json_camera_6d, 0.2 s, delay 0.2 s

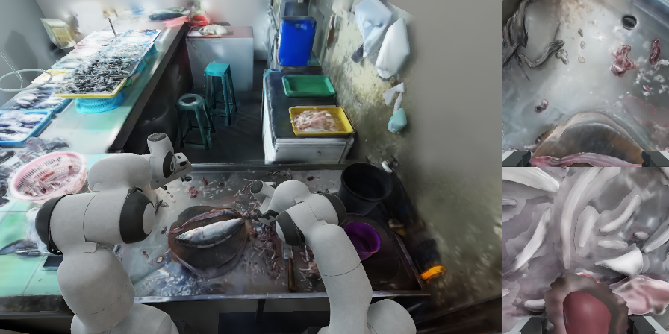R 136 215 1301, 39 43 81, 12 -90 42, 53. L -363 78 1073, -1 68 73, 80 -43 42, 75. Camera 1129, 1 -68 -73
{"right": {"position": [0.136, 0.215, 1.301], "rotation": [-0.912, 0.070, 0.404, 0.117, -0.900, 0.420], "gripper": 0.053}, "left": {"position": [-0.363, 0.078, 1.073], "rotation": [-0.598, -0.590, 0.542, 0.801, -0.428, 0.418], "gripper": 0.075}}

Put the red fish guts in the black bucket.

{"right": {"position": [0.136, 0.215, 1.301], "rotation": [-0.913, 0.069, 0.402, 0.116, -0.900, 0.420], "gripper": 0.030}, "left": {"position": [-0.363, 0.078, 1.073], "rotation": [-0.598, -0.591, 0.542, 0.801, -0.428, 0.418], "gripper": 0.076}}
